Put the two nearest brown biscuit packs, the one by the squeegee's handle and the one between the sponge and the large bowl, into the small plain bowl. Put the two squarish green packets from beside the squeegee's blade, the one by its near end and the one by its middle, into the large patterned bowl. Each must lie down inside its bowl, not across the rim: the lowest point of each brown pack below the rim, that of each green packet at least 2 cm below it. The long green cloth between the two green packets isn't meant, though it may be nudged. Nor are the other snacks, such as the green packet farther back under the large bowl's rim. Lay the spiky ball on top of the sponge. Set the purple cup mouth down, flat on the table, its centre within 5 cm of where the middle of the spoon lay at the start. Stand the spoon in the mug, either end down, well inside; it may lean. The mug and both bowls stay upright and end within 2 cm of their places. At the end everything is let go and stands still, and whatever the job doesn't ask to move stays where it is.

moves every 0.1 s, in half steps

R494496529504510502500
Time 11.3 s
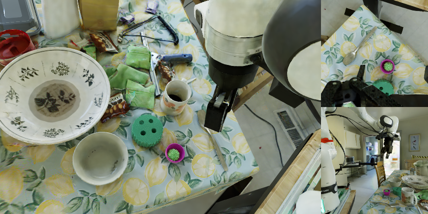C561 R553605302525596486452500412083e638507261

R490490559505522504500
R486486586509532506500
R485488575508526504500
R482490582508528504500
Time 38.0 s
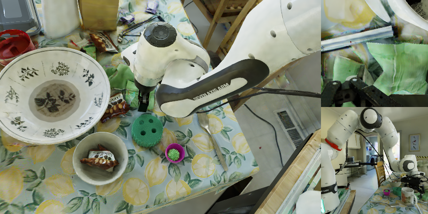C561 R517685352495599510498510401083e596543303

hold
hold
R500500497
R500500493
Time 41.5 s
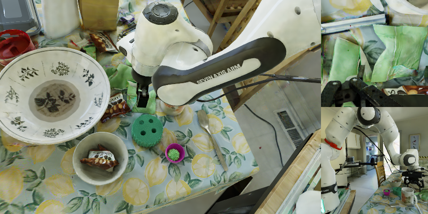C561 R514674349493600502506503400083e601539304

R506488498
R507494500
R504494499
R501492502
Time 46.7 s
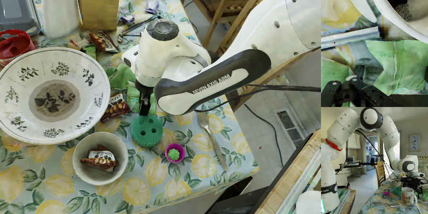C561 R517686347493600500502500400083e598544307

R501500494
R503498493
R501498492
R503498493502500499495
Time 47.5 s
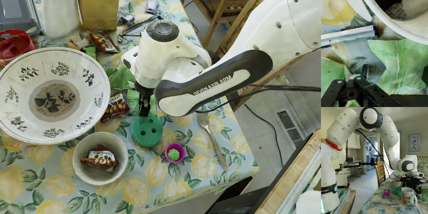C561 R517685346493600499503499400076e599543306

hold
hold
hold
hold
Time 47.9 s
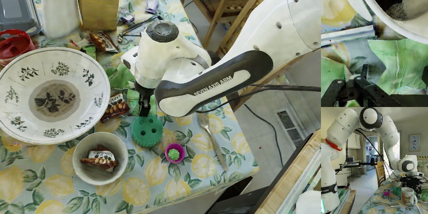C561 R517685346494600500503500400076e599543306

hold
hold
hold
hold
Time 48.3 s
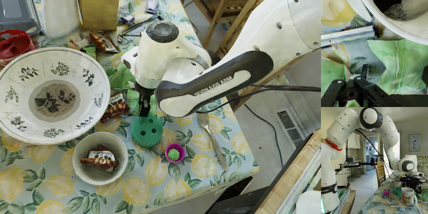C561 R517685346494600500502500400076e599543306

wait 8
R502506499
R502506499
R502506499
R502506499
R500506497
R502506496
R502506496500500500495
R502506496500500500495
R502506496500500500494
R500508500
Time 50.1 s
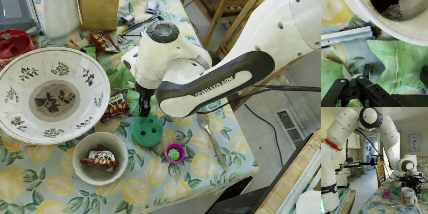C561 R517685345494600500502500400070e599543306

R500508500500500500495
R500508500
R499508498500500500480
R500508497500500500480
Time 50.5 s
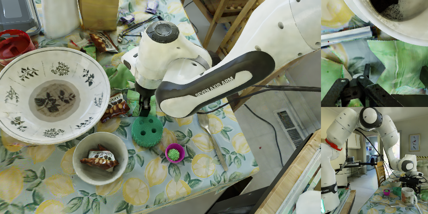C561 R517685345494600500502500400070e599542306

R500508497500500500480
R500508497
R500508497
R500508497
R500500500
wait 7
R500476500
R500452500
R485414496500506500490
R465378493500512503490
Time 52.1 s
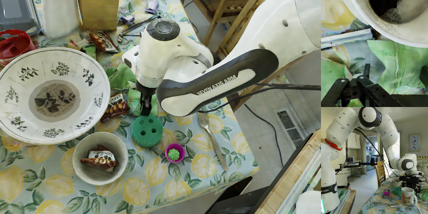C561 R518681345495600500501500400070e600540305

R427358481500522507490
R395356470497532510490
R409394472497526510490
R403428471497530510490
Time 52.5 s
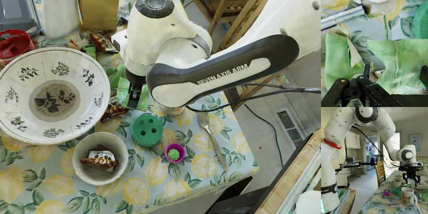C561 R508664342492600502489501401070e601534299

R401456472495534511490
R410472478494534509490
R400480480494536509490
R388488481495536511490
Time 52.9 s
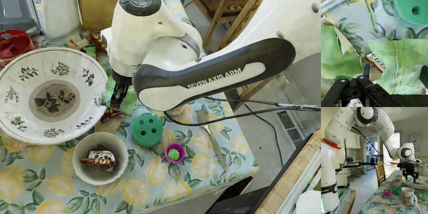C561 R499660338489599503473500404070e598535296

R383492480495536511490
R376496478495540511490
R372498476495542511490
R383498480495538511490
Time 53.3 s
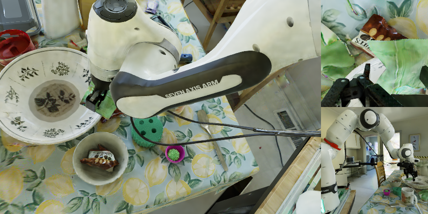C561 R486660334486599506455499411070e592540294

R380502480495536511490
R377504479495534511490
R372506479495536511490
R390504480494528509490
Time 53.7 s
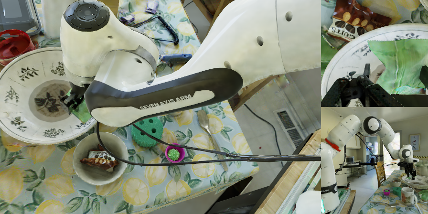C561 R474661331484598508441497420070e585547292

R394520480494524509490
R398534482494522509490
R408536485496518508490
R416546486496512505490
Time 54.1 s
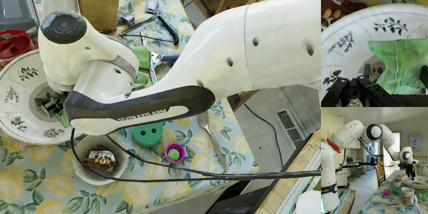C561 R464666329483598509433495426070e579556290

R427546488496506505490
R436542489496504505490
R444536491496502505490
R450528492496502505490
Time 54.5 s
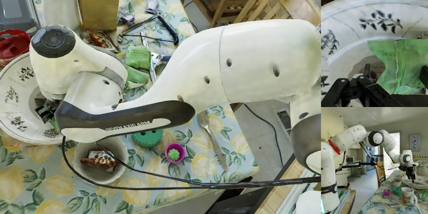C561 R460673328483598509432495427070e575565289

R454520491496502505490
R461514491496502505490
R466512490
R469512490
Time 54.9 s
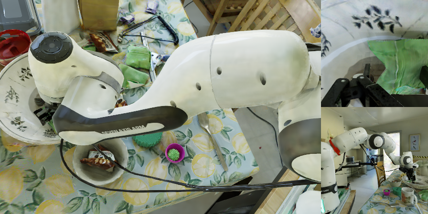C561 R458677328483598509432495427070e574570289

R470512489
R470510489
R472506488
R474504487
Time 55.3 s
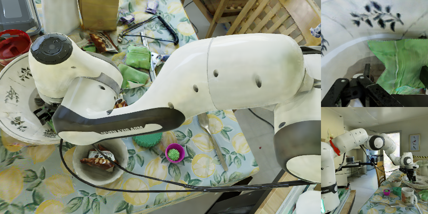C561 R457678329482598510431495427070e573572289

R475504486
R476502483
R478500483
R482500486
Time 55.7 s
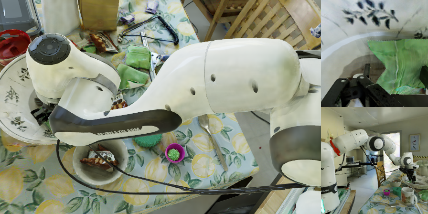C561 R455678328481598509431493428070e573574289

R489502488
R493502490
R495502493
R495502493
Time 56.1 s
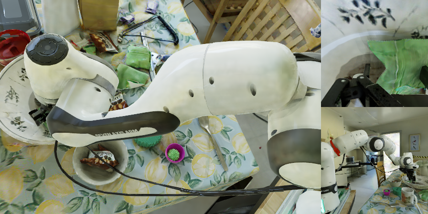C561 R454678328481598509430493429070e572575288

R497500492
R498500494
R498500494
R498500494498496501514
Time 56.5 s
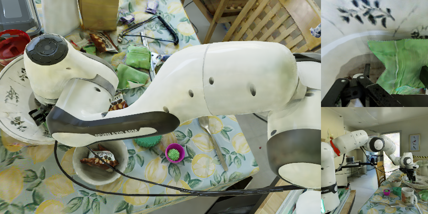C561 R454679328481598509430493429070e572575288

R498498494498496501513
R498498494498496501513
R499494498500496500507
R497462507
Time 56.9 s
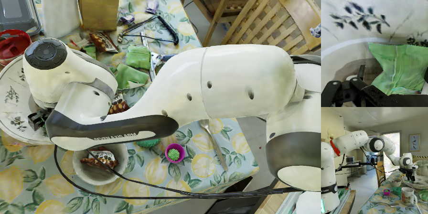C561 R454680326482598508431493428083e572575288

R499436513
R510406520500502500500
R523382525
R549396544498512497500
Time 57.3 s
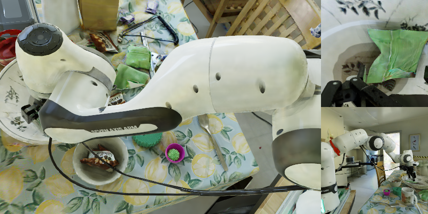C561 R452670328480598509431492428083e573571288

R572420559498520494500
R590450568497526492500
R583472554500522493500
R584482553498526494500
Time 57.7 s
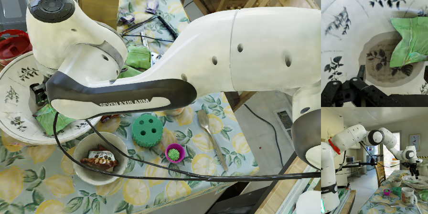C561 R459663338482598509425493434083e577563291

R584484553498528494500
R587482560499532496500
R572482549500526497500
R574482553500526497500
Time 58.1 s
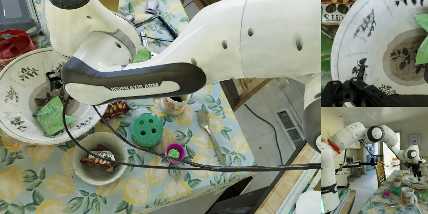C561 R468662346486598510418494442083e579559293

R576482554500528497500
R583484564500532497500
R569484552502528499500
R572484552500528500500
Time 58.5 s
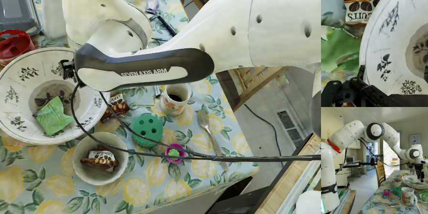C561 R476662355489599511412496452083e582557295

R573484554500528500500
R580484564500532500500
R569484552502526499500
R571486555502528499500
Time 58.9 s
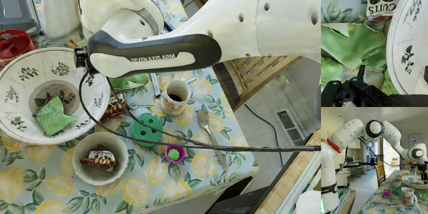C561 R485662364492599512408497462083e584555298

R573488554502530499500
R580488561502534499500
R566488544500526500500
R568492547500526500500
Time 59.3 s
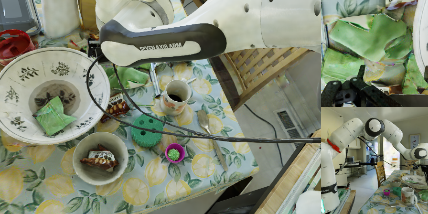C561 R493663372494599513404498473083e586554300

R569498549500528500500
R575502557502530499500
R566502548500526500500
R560508543500524500500
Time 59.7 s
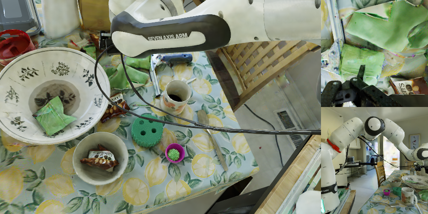C561 R501664380497599513402499483083e588554303

R550510536500522500500
R545514532502520499500
R538514529502518499500
R533514526502516499500
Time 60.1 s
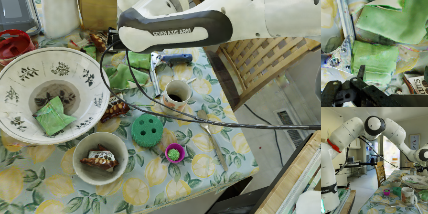C561 R506666384499599513401500489083e589554304

R528512522501514502500
R525510521501514502500
R522508521501512502500
R521508522501512502500
